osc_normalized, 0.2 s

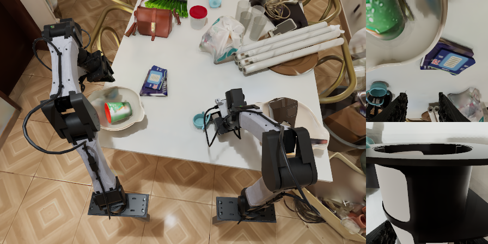R 325 -158 33, 30 13 -95, 37 -93 -1, 50. L 427 286 207, 21 -38 -90, 96 25 11, 31. Camera -91 6 858, 46 0 -89, 4 -100 1

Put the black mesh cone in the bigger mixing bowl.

[0.024, -0.117, 0.041, -0.002, -0.003, -0.014, 0.11, -0.011, -0.059, -0.007, 0.036, -0.018, -0.113, 0.35]
